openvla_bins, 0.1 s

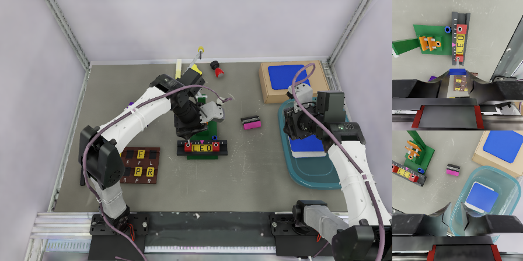R 304 -11 866, -27 -20 94, 90 -39 18, 30. L -27 1 910, 35 44 83, 6 87 -49, 43. Camera 959, -4 -49 -87

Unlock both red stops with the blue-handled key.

128 128 128 128 128 128 85 128 128 128 128 129 128 91
